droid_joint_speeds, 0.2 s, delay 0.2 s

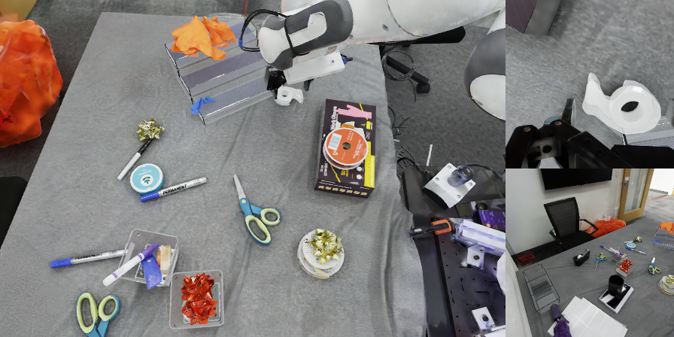R joints -23 52 -26 -92 31 136 4, 476 -476 32, -1 3 -100, 93 38 0, 88. Camera 539 137 742, 3 -46 -89, -100 -7 0

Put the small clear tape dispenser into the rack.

[-0.02, 0.05, 0.02, 0.03, 0.02, 0.03, -0.01, 0.00]
